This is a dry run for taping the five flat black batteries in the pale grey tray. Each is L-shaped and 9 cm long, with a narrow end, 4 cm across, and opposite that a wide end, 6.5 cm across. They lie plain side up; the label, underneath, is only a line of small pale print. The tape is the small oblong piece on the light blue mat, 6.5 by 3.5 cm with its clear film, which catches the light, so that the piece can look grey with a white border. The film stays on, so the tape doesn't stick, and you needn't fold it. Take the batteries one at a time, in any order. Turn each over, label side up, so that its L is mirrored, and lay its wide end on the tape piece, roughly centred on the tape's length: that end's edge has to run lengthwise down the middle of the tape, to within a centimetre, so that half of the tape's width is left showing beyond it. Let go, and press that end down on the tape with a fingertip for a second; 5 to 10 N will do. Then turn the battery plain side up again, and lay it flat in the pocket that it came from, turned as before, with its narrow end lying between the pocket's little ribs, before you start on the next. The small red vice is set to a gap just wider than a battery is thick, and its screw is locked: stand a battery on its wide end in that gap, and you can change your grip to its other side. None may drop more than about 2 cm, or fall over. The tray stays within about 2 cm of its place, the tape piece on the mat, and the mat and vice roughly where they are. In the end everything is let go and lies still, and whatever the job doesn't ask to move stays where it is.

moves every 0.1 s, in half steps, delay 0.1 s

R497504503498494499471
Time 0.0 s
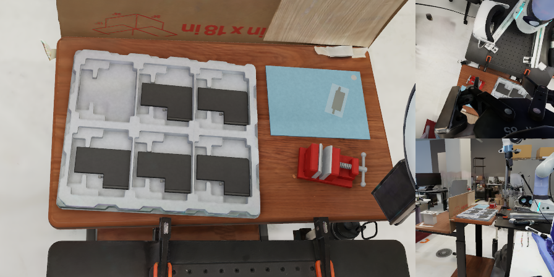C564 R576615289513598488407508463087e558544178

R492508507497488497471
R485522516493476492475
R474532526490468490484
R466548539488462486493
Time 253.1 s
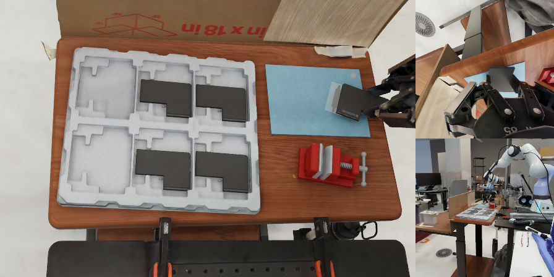C564 R610704364453588512469496405044e594572275

R504504521511500506490
R505504519509500505490
R506506518510500503490
R509504518510500503490
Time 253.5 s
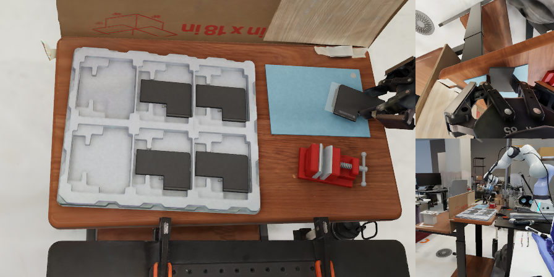C564 R610706365452587512469496405044e596574276

R509504518510500503490
R511502519510500503490
R512500517510500503490
R512496517512500502490
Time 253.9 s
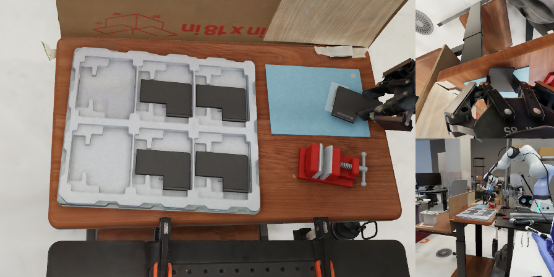C564 R610708365451586512469496405044e596575277

R512494517512500502490
R512492517510500500490
R512494517509500502490
R512494514509500502490
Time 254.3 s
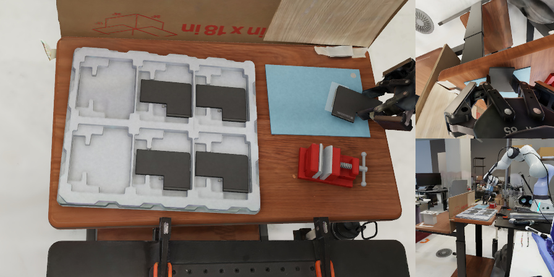C564 R610708365451586513470497405044e596575277

R508498509507500501490
R503500505
hold
R497502503
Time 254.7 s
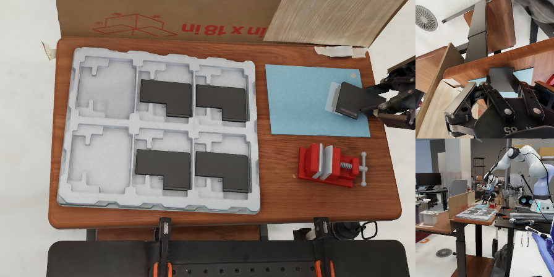C564 R611707367450585516470500405044e597576276

hold
hold
hold
hold
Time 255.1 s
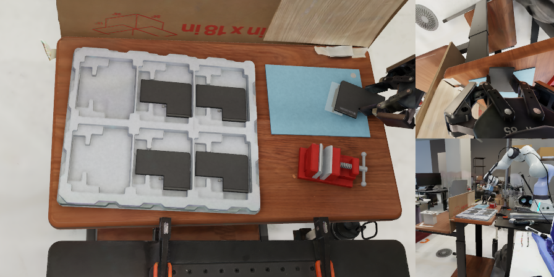C564 R611707367450585516470500405044e597576276

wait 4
R500500497498502499514
R501500496498502499514
R501496496497502500513
R501490496497502500507
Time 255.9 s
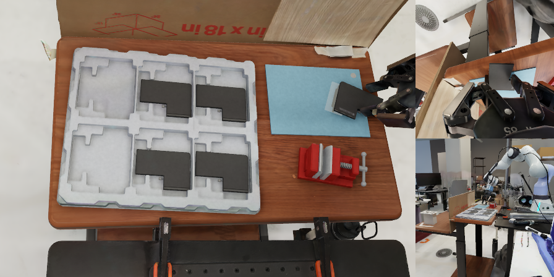C564 R611707368450585516470501405054e597576276

R499476494
R499462494
R490462502
R477468507
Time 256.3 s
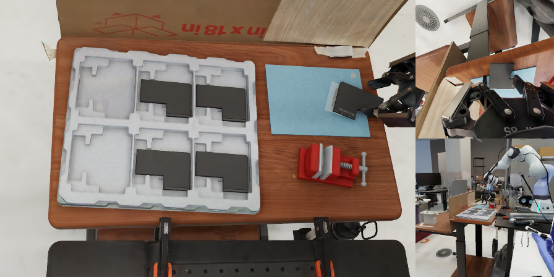C564 R611706368451585517470501405057e597575276

R460478514496502499500
R451488517
R452494518
R461496517
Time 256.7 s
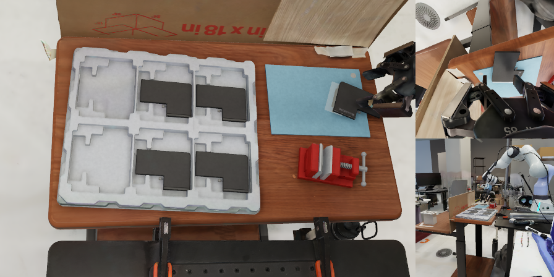C564 R607704372451586516470501405057e595574277

R472498513
R481498508
R487500507496504499500
R487502507
